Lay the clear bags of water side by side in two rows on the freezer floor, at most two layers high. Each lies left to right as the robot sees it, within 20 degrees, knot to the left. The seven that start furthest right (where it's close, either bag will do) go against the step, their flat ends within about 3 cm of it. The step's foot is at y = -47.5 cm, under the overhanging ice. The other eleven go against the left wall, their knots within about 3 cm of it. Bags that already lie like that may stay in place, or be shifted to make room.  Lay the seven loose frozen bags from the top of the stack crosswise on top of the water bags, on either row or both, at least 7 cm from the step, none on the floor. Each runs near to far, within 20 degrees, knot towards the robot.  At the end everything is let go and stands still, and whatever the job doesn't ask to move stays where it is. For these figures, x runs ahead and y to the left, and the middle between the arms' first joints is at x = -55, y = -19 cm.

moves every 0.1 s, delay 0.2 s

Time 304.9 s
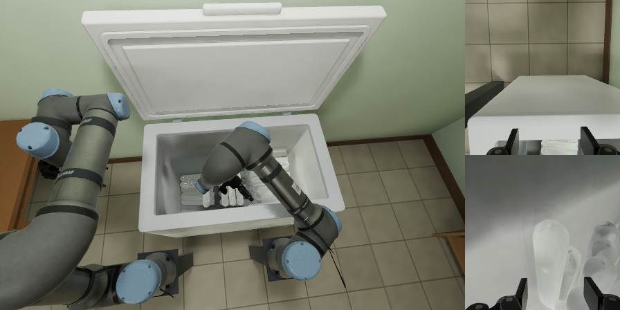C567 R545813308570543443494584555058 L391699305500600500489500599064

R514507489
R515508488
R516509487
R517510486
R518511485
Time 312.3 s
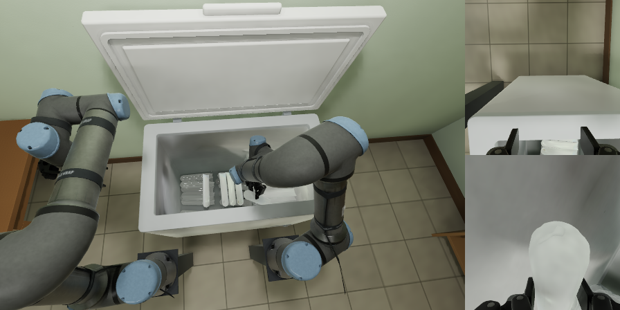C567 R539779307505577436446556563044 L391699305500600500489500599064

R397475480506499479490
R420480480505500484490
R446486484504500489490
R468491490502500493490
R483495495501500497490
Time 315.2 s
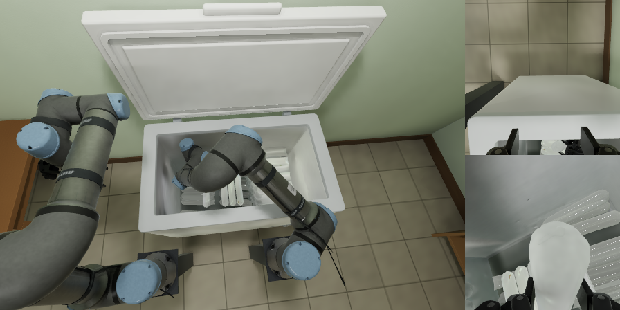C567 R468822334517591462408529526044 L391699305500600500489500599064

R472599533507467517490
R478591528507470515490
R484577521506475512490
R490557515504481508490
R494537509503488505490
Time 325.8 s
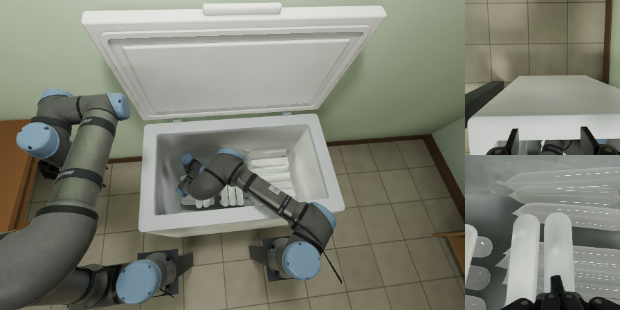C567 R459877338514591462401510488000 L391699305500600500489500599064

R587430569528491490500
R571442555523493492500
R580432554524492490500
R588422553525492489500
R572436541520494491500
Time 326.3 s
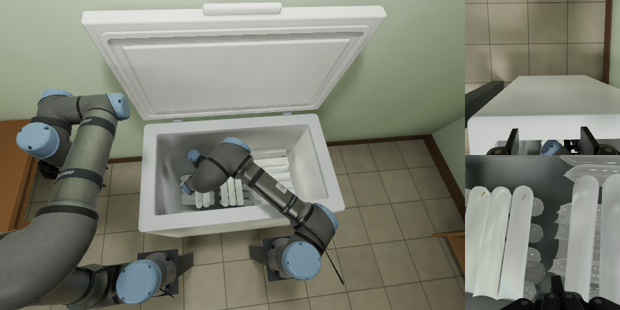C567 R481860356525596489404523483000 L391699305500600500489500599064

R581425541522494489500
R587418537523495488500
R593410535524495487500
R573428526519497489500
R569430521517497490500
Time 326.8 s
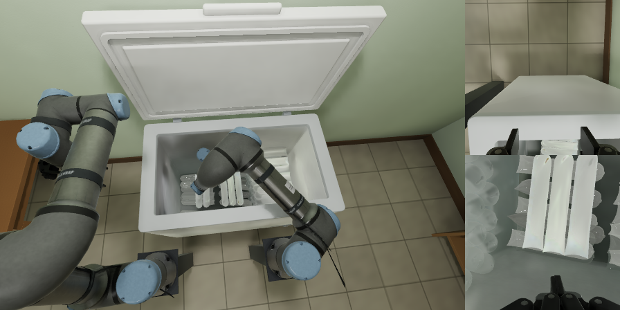C567 R506838369536593513409537484000 L391699305500600500489500599064

R560439515514498491500
R548450511511498493500
R534464508508499495500
R520477505505499497500
R511487504503500498500
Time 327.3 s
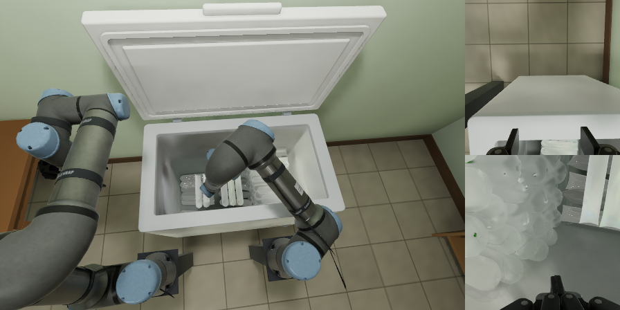C567 R525820374544586528413548488000 L391699305500600500489500599064

R505493503
R502496502
R501497502
R501497501
R500498501
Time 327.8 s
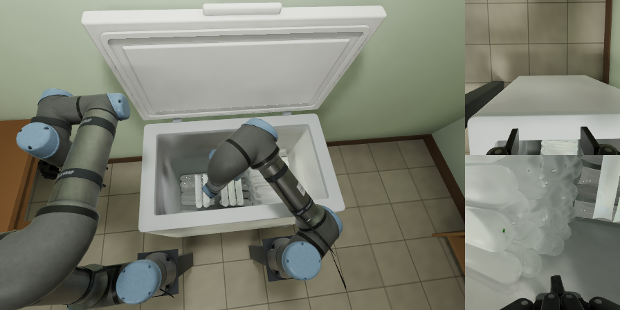C567 R527817374545584530414550489000 L391699305500600500489500599064

hold
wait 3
R509499502
R533495508497502501500
R568488514493503501500
R608481517490505502500
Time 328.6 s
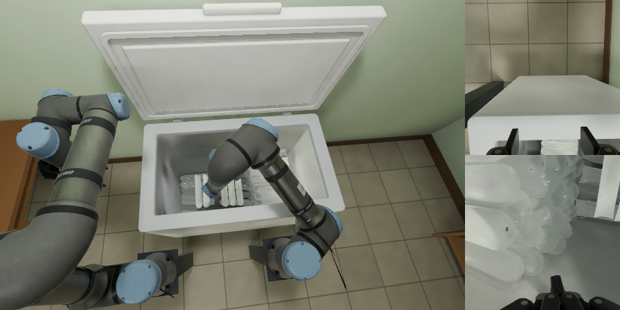C567 R529816375545584530414550490000 L391699305500600500489500599064

R643474515487507503500
R620478510489506503500
R635475502489506504500
R599481498492505504500
R614478490492505505500
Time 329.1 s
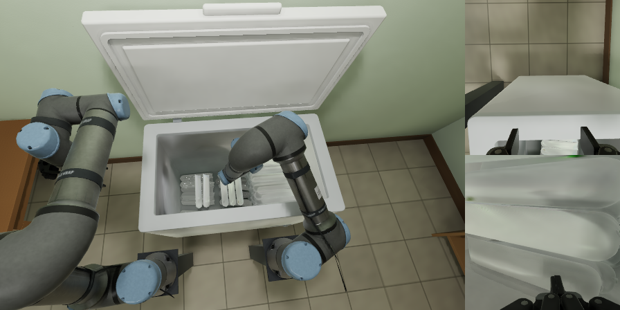C567 R559811379545587519413547490000 L391699305500600500489500599064

R620477482492505505500
R620477477492505505500
R601481477494504504500
R570487482496502503500
R542492488498501502500
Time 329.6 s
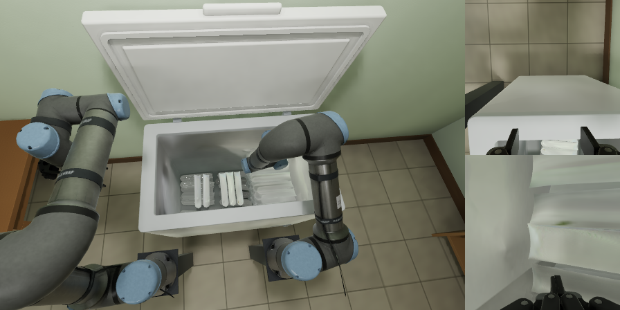C567 R594804377542590509410542491000 L391699305500600500489500599064

R521496493
R510498496
R504499498
R502500499
hold
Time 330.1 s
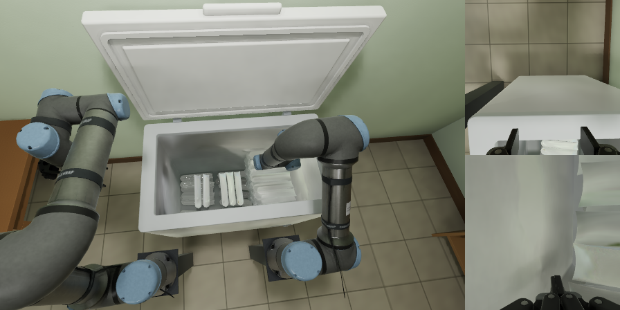C567 R608802373540592506409540491000 L391699305500600500489500599064

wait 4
R501506500
R504511501
R506517501
R508520501
R510522501
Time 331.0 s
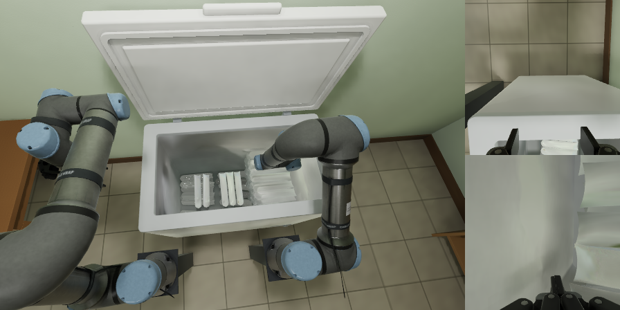C567 R608803373540592506409540491000 L391699305500600500489500599064

R510523501
R510523501
R510523501
R508522501
R506520501
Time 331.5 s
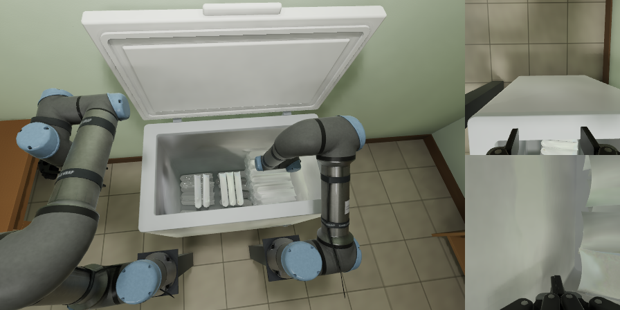C567 R611809374540592506409540491000 L391699305500600500489500599064

R503519500
R502518500
R501516500
R501514500
R501512499
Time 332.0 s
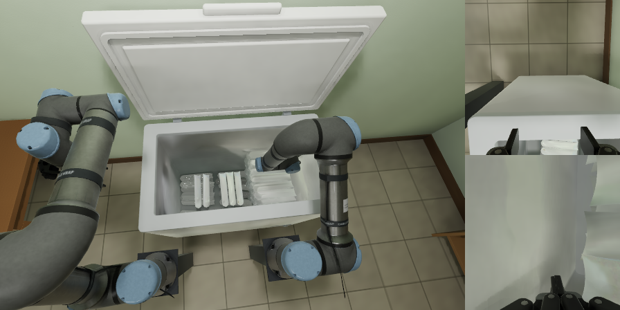C567 R612815374540592506409540491000 L391699305500600500489500599064

R501511499
R500511499
R500511499
R500510500
R500509500
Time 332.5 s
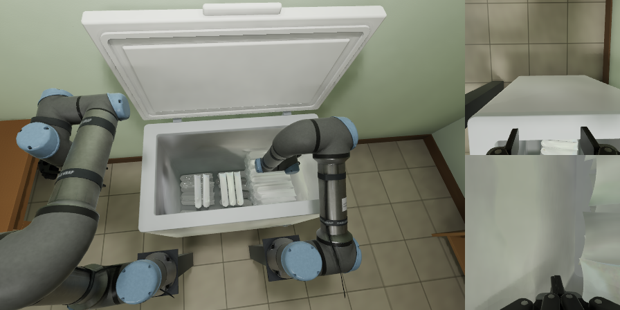C567 R612818374540592506409540491000 L391699305500600500489500599064

R496507499499500504500
R493505499499500508500
R489504498498500512500
R487503498498500515500
R486501499498500516500
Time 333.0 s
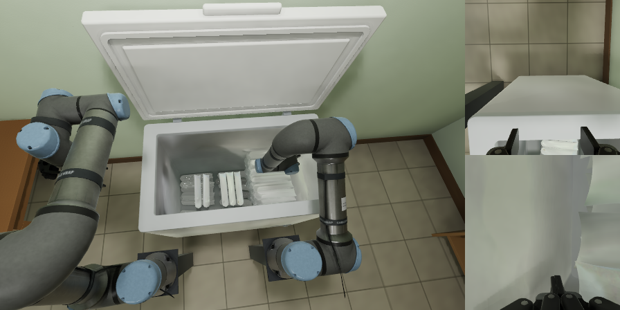C567 R611820374537593506408537491000 L391699305500600500489500599064

R485500499498500517500
R485500499498500517500
R484500499499500517500
R484500499499500517500
R484499500499500517500
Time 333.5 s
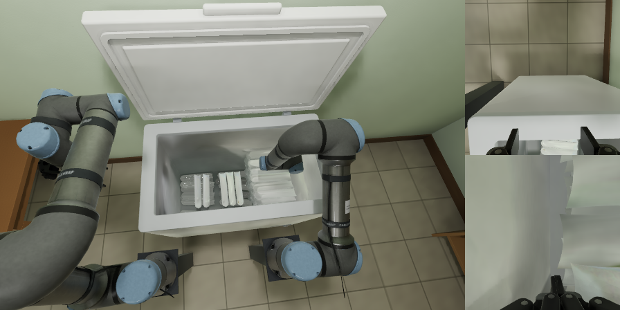C567 R607821373520598503402520490000 L391699305500600500489500599064

R484499500499500514500
R484499500499500511500
R483499499499500507500
R483499499499499505500
R483499499500499504500
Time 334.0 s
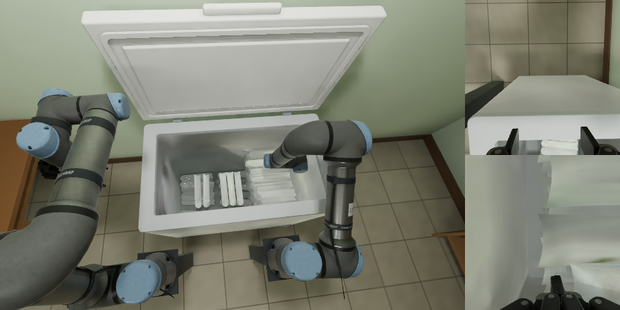C567 R602821372506600502401506490000 L391699305500600500489500599064

R482499498500500503500
R482500498500500503500
R481499499
R481500499500500503500
R481499499
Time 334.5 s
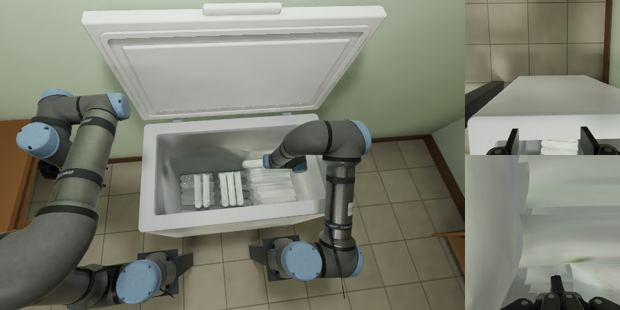C567 R598821372502600502401502489000 L391699305500600500489500599064

R482499499500500503500
R482499499500500503500
R482499499499500503500
R482500499499500503500
R482500499
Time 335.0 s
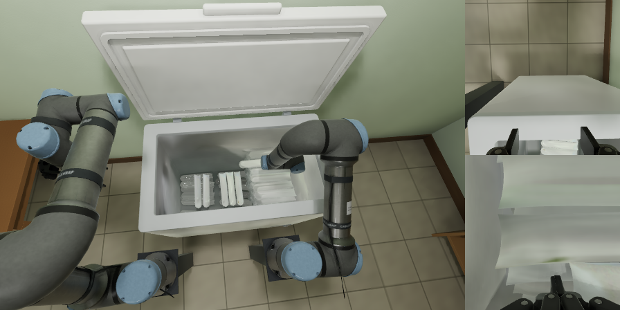C567 R592821371498600502401499490000 L391699305500600500489500599064

R482500498500500503500
R482500498
R481499498500500503500
R481499498
R481499498500500503500
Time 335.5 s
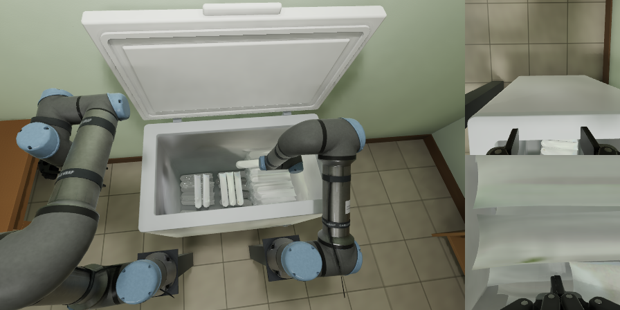C567 R587821371496600501401496490000 L391699305500600500489500599064

R491496500
R500493501
R505492501
R506487501
R505483500
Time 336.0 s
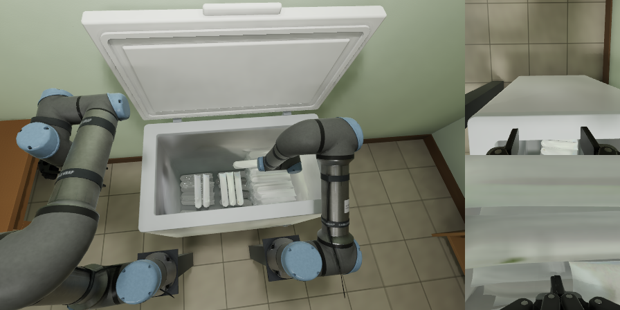C567 R583820371493600501401494490000 L391699305500600500489500599064

R503480500
R502477500
R501477500
R501476500
R501475500
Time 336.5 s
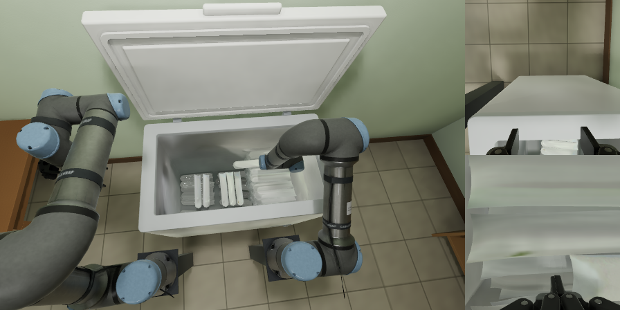C567 R585815371493600501401493490000 L391699305500600500489500599064

R500475500
R500475500
R500475500
R500481500
R500487500
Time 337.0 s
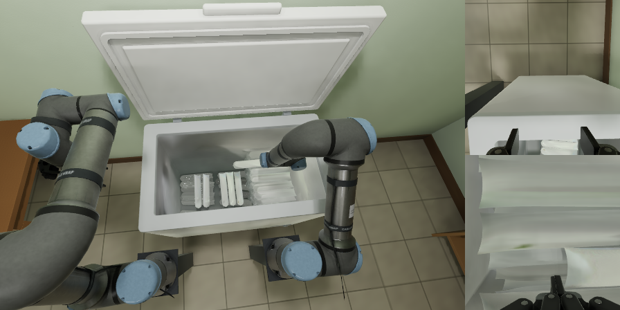C567 R585807371493600501401493490000 L391699305500600500489500599064

R500493500
R500496500
hold
hold
hold
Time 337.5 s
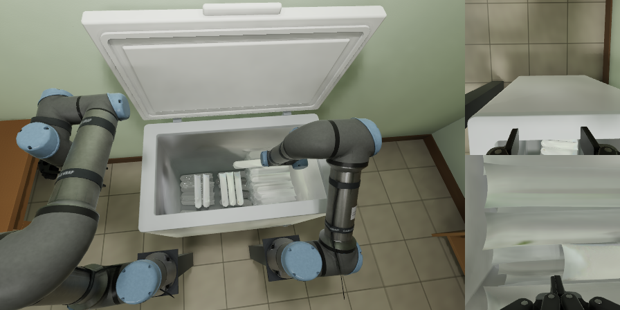C567 R585804371493600501401493490000 L391699305500600500489500599064

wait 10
R503502502500500498500
R512507508502500493500
R524513517505500485500
R537517528509501477500
R547517537512502469500
R553514543515504464500
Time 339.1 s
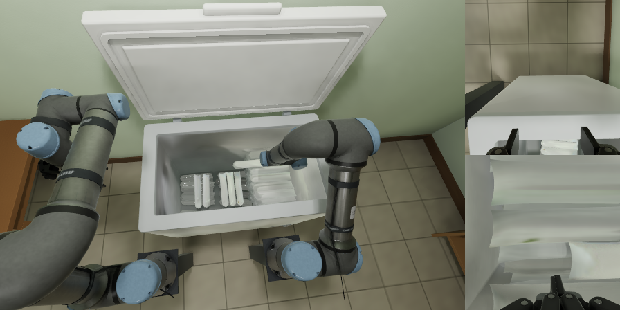C567 R588806373501600504401501490000 L391699305500600500489500599064

R555508545517505463500
R551501542518505464500
R543495536516505468500
R532493527513504476500
R520494518509502484500
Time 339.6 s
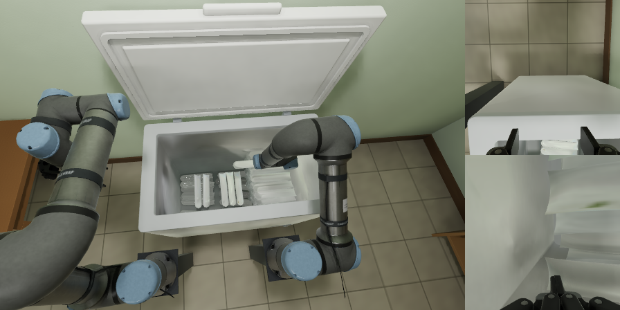C567 R603810385533593517406534496000 L391699305500600500489500599064

R511496510505501491500
R505497505503500495500
R502498502501500497500
R501499501
hold
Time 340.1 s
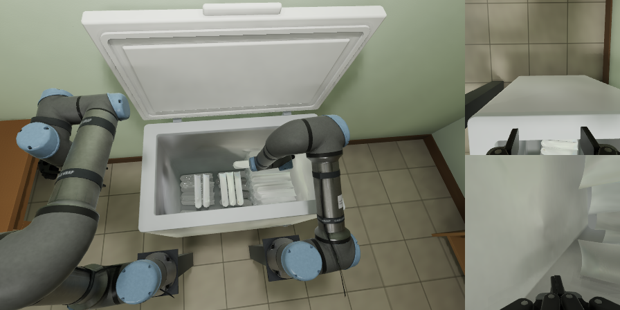C567 R609808390549584524413550502000 L391699305500600500489500599064

hold
hold
hold
hold
hold
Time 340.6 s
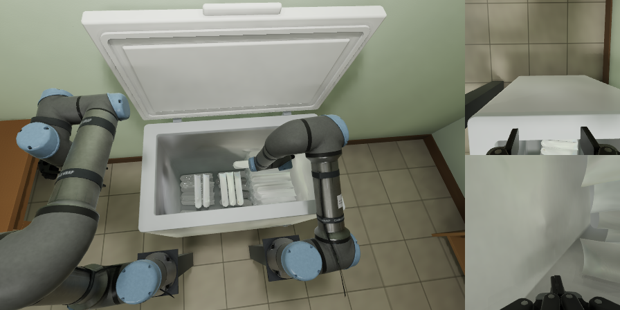C567 R609808390550583524414551502000 L391699305500600500489500599064

R502506502
R504511503
R506516505
R508519505
R507516504
R507516504
R508517505
R508519505
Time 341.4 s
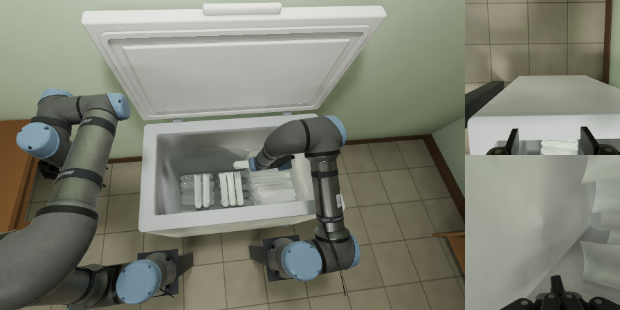C567 R611812391550583524414551502000 L391699305500600500489500599064

R509521506
R507517505
R505515503
R504514502
R502514501
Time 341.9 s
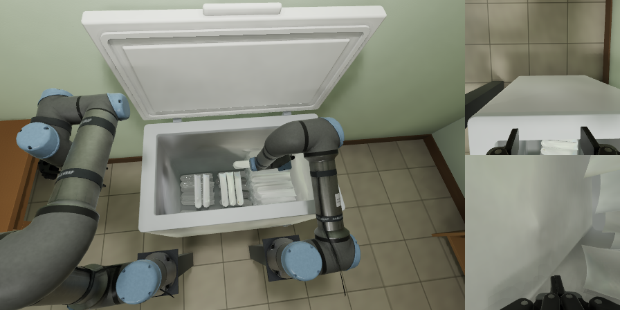C567 R613818393550583524414551502000 L391699305500600500489500599064

R502515500
R501514500
R501513500
R501512500
R501511500
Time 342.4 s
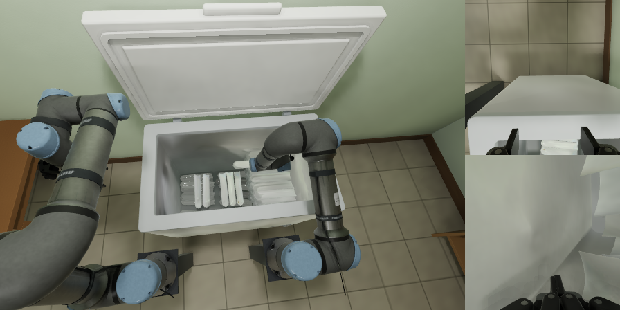C567 R613822393550583524414551502000 L391699305500600500489500599064

R501509500
R501507500
R501506500
R501504500
R497503500500499506500
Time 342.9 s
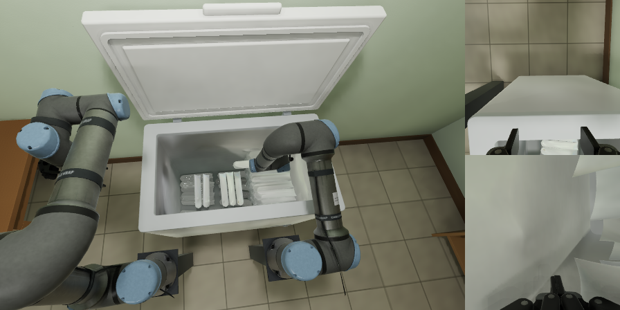C567 R613825393550583524414551502000 L391699305500600500489500599064

R493502499500498510500
R489502499499497514500
R486500499499496517500
R484499500499496518500
R483499500499496519500
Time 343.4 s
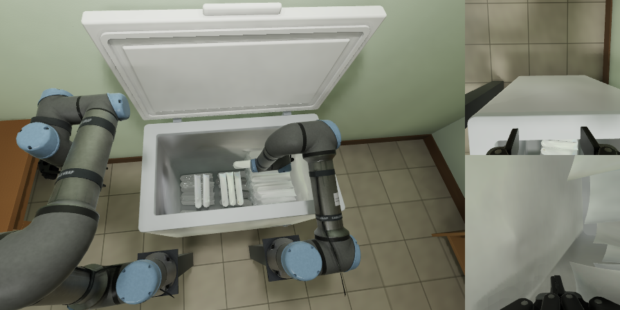C567 R612827393544587524411545500000 L391699305500600500489500599064

R483499500498496519500
R482499500498496519500
R483499499498496519500
R483498499498496519500
R483498500499496519500
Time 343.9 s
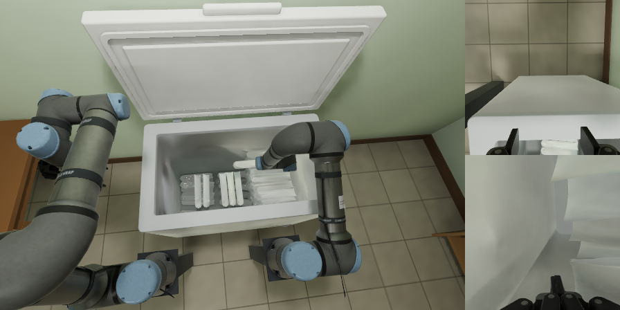C567 R607827393525594524404527496000 L391699305500600500489500599064

R483498500499495519500
R482497500499496515500
R482497500500497512500
R482497500500498508500
R482497500500499506500
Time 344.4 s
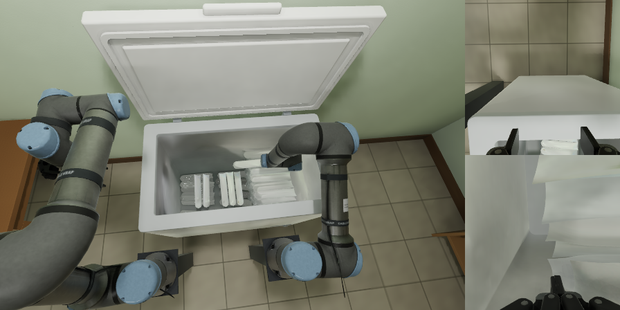C567 R601827392505597522401507491000 L391699305500600500489500599064

R482498499500499504500
R481498499500499504500
R481498499500499504500
R481498500500499504500
R481498500500499504500
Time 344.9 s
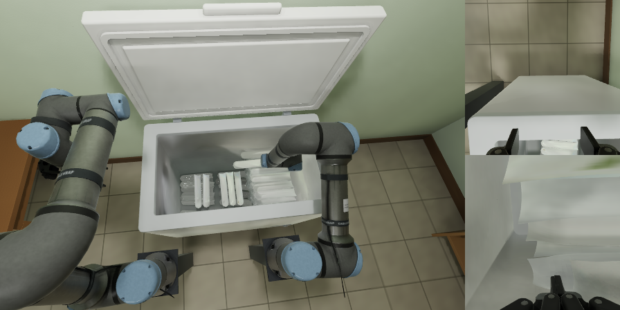C567 R596827391500598522401502490000 L391699305500600500489500599064

R481497500500499504500
R481497500500499503500
R481497500500499503500
R481497500500499503500
R481498499500499504500
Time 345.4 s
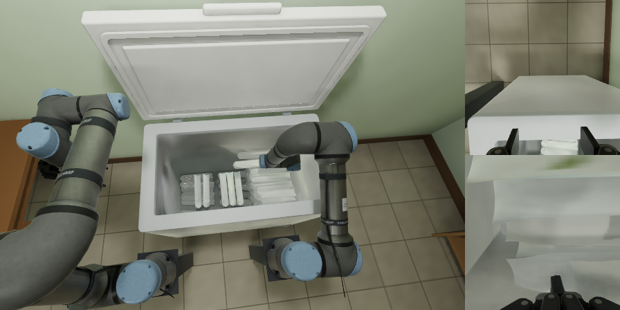C567 R591827391496598522401498489000 L391699305500600500489500599064

R481498499500499504500
R481498499500500504500
R490495500
R500493502
R505493502
